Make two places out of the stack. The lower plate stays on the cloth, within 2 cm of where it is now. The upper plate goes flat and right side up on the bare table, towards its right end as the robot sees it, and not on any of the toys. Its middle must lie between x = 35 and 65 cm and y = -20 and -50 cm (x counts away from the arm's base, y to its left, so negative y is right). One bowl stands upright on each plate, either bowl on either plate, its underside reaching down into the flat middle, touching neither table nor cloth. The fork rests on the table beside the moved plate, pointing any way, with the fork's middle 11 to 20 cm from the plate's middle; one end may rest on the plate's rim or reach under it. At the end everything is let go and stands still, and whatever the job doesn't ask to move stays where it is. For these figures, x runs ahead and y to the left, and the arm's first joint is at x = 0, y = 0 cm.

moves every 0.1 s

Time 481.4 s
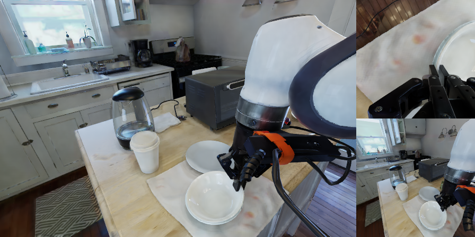C528 R530587323484599496402484486008e612442286

R507482499498498523492
R506484499500498518493
R504483499500498520493
R502484499499498519494
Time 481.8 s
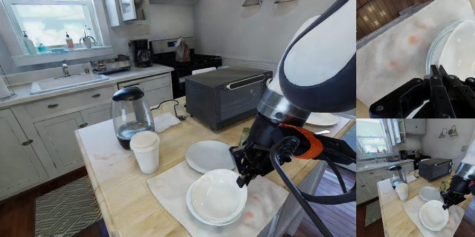C528 R532584322465594493407465487005e616441283

R501485499499498518495
R499484500499497520500
R496482499498497523500
R493479498497497527496
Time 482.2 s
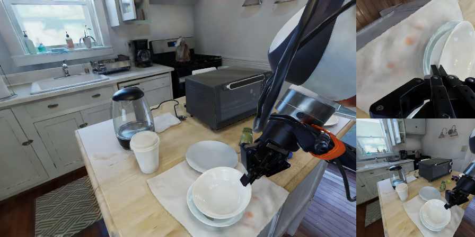C528 R533583322449586491415448489004e618440282

R492478500498498525496
R493478502499498522496
R494481502501498516496
R494483500501498511496
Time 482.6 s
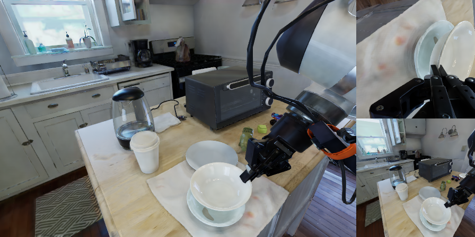C528 R533581323436576488425435490004e620440283

R494485499502499508496
R494486499502499506496
R494487499501499506496
R495487499501499505496
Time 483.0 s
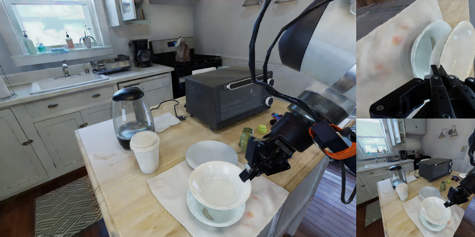C528 R532579322434574488427433489004e620439282

R496489500501500504496
R499492501501500503496
R500496500
hold
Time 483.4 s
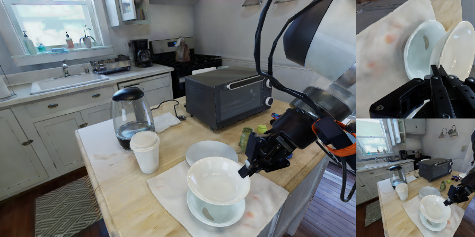C528 R531577322432572488429431488004e622439280

hold
R500502500
R499502500
R499502500
R499502500
R499502500
R499502500
R499502500
R499502500
R499502500
R499502500
hold
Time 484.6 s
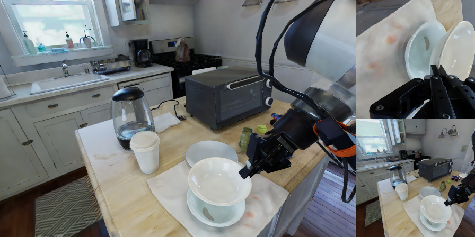C528 R532577322432572488429431488004e622439280

hold
R498500501
R498499502
R498499502
hold
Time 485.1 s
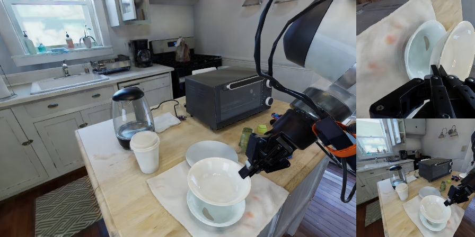C528 R531577322432572488429430488004e622439281

hold
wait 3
R502502510500504500496
R503503520500508500496
R505506534500514501496
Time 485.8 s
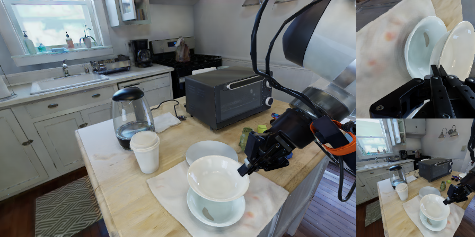C528 R532577325431571491429430491004e621439282

R506508544501517501496
R506509543501516500496
R506510546501517500496
R506510548500518500496
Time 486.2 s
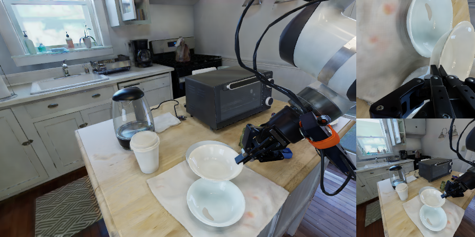C528 R533579337429570503430429503004e619440287

R505509544500517500496
R506511546500518500496
R506513547501518500496
R506513542501516500496
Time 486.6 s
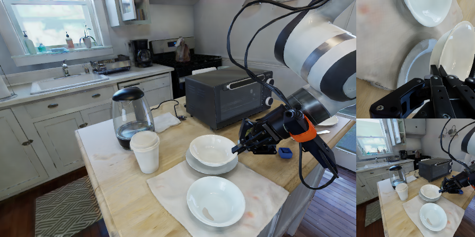C528 R534581350429569515433428515004e617443293

R505518536500513499496
R505521528500511499496
R504522522500509498496
R503517515500506498496
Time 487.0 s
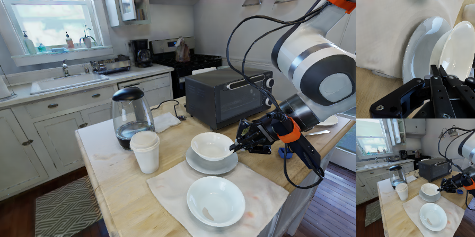C528 R535586358431569523435427523004e614446299

R502516510501504498496
R501513506501502498496
R501512504
R501509502
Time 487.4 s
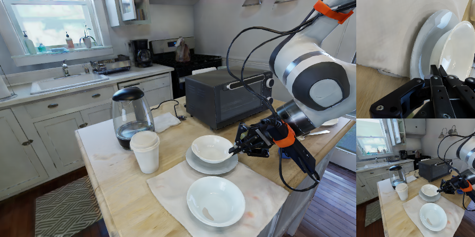C528 R535590359432569524435428524004e612448302

R501506501
R500502501
hold
hold
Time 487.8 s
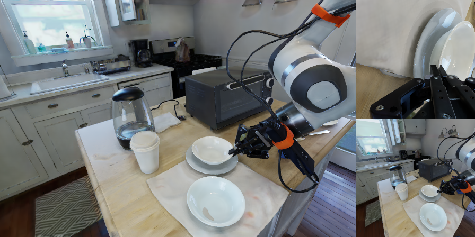C528 R536591360432570524435428524004e612449303

hold
hold
R500500499
R500501499
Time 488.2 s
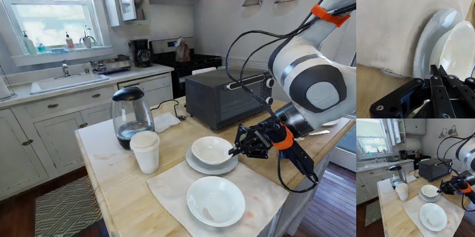C528 R535591360433570525434428524004e611449303

R501503499
R501504500
R501505500
R500506500
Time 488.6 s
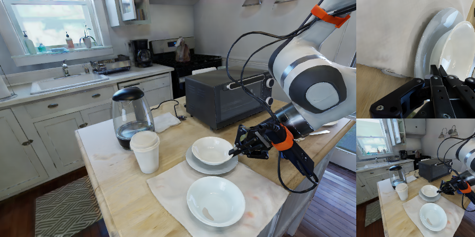C528 R536592360433570525434429524004e611449303

R500505500
R499504500
R498502500500500501520
R497500501500500501520
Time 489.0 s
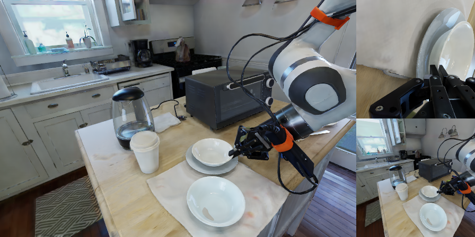C528 R536592360433570525434428524011e610449303

R498500501500500501518
R499501500499500500509
hold
R501502499
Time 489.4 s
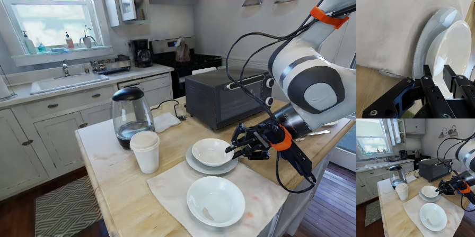C528 R535592360432569525435428524024e610449303

R501502498
R501503498
R501503498
R501503498
R501502498
R501502499
hold
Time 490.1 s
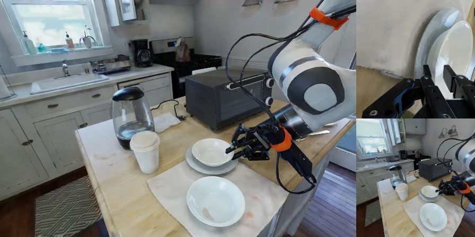C528 R535593360433570525435428524025e610449304

hold
hold
hold
R504495499
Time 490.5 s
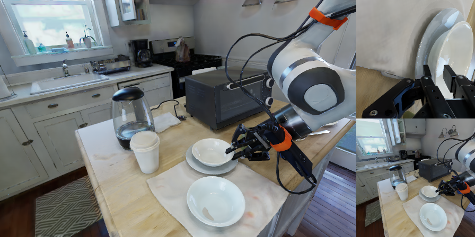C528 R535593360433570524435428524025e610449304

R507491497
R513482495
R518472493
R518460485501497500500
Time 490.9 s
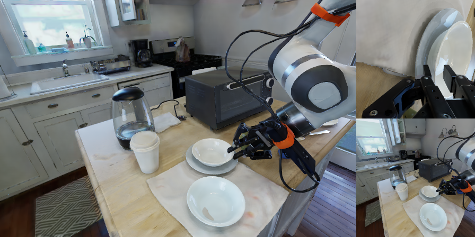C528 R537591359433570523434429525025e612448301

R516452477501494500500
R511456464501488499507
R506463453501484499507
R506475456501486499500
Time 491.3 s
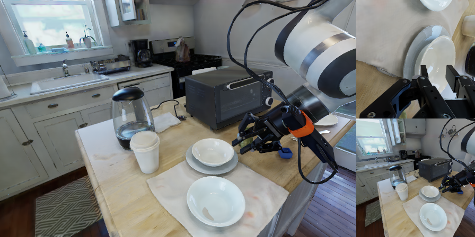C528 R538580352432571516430430516032e618442292

R504486453501485499500
R502495449500483499500
R500499453500483499500
R499504455499484499500
